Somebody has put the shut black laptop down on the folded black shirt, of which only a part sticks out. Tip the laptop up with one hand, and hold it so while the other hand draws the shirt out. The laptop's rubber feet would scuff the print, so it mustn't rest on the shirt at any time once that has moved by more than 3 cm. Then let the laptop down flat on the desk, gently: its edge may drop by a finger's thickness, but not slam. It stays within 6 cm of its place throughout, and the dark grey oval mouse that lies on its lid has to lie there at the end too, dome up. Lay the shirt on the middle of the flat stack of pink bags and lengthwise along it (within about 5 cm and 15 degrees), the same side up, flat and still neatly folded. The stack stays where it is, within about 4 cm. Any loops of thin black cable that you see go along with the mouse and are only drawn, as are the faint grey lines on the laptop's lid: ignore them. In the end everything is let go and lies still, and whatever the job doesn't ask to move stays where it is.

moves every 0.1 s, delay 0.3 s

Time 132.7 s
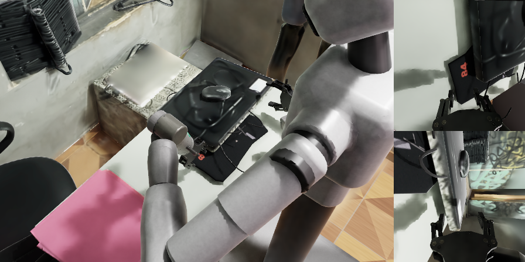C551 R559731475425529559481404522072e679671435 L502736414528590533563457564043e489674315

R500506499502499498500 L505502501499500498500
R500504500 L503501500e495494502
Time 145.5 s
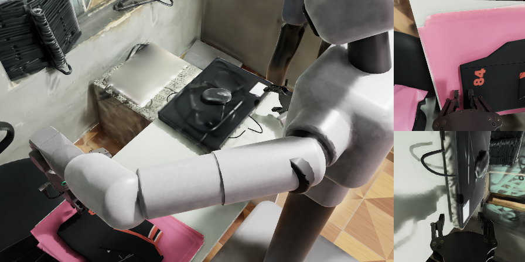C551 R560736474433553552458415532072e678669445 L420744377500600500576501435021e473639330

hold
L500491499500500500510
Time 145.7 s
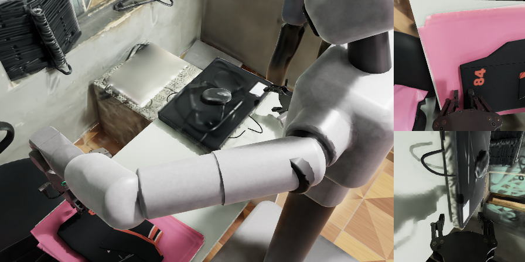C551 R560736474433553552458415532072e678669445 L420744377500600500576501435022e473639330

L501482499500500500510
L501468499500500500512
L501459499500500500506
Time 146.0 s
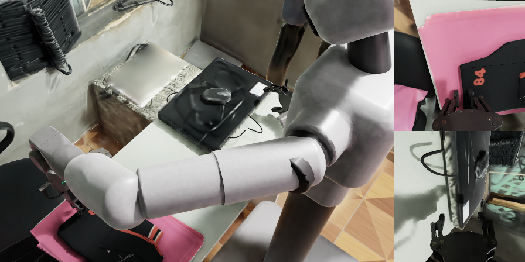C551 R560736474433553552458415532072e678669445 L420744377500600500576500435025e473638329

L499463501501500501506
L499471502
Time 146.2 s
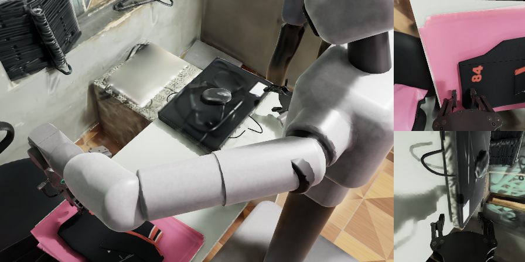C551 R560736474433553552458415532072e678669445 L421739376500600499576499435033e474636327

L500484501
L499493501
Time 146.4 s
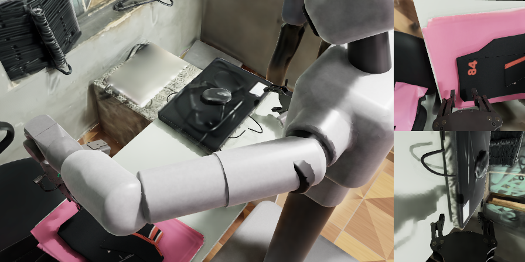C551 R560736474433553552458415532072e678669445 L421731376500600500576500435037e474633324

L499498501
L499498501
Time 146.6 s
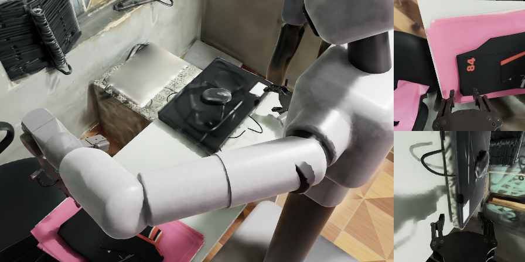C551 R560736474433553552458415532072e678669445 L421727376500600500576500435039e475632323

L499498501
hold
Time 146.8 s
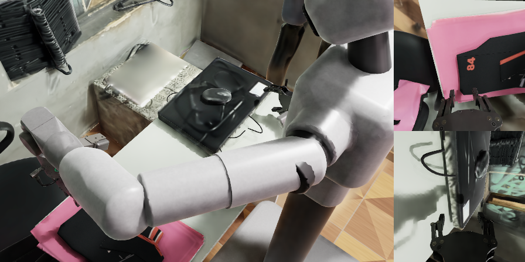C551 R560736474433553552458415532072e678669445 L421727376500600500576500435039e475632323

hold
hold
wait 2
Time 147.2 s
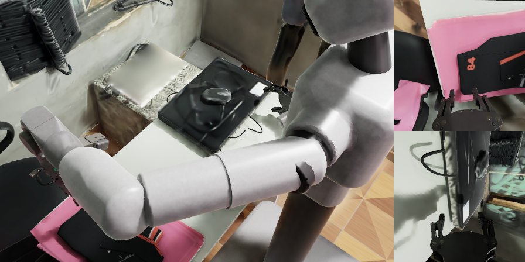C551 R560736474433553552458415532072e678669445 L421727376500600500576500435039e475632323

hold
hold
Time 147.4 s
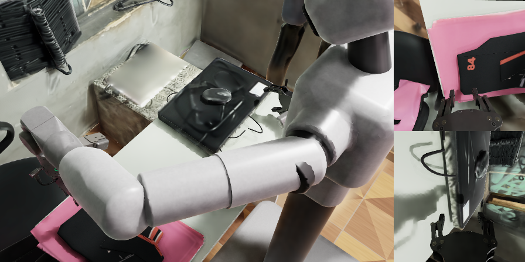C551 R560736474433553552458415532072e678669445 L421727376500600500576500435039e475632323

hold
hold
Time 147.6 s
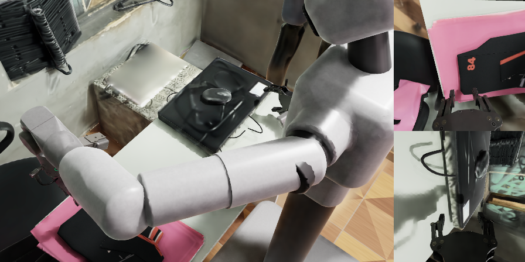C551 R560736474433553552458415532072e678669445 L421727376500600500576500435039e475632323

hold
hold
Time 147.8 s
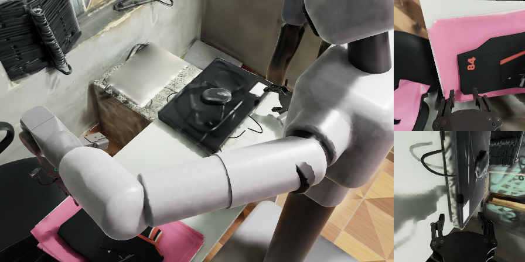C551 R560736474433553552458415532072e678669445 L421727376500600500576500435039e475632323

hold
hold
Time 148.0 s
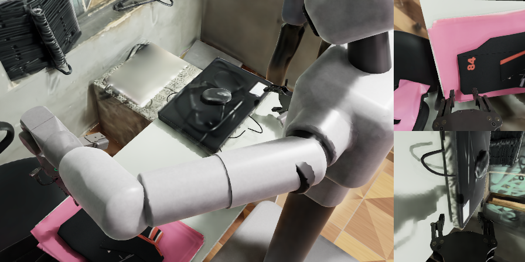C551 R560736474433553552458415532072e678669445 L421727376500600500576500435039e475632323

hold
hold
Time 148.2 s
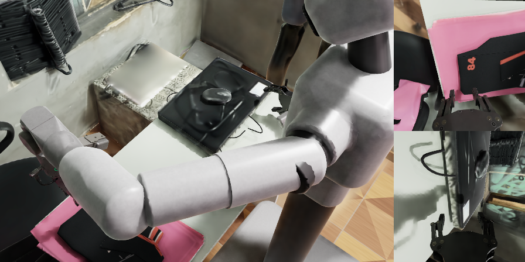C551 R560736474433553552458415532072e678669445 L421727376500600500576500435039e475632323

done
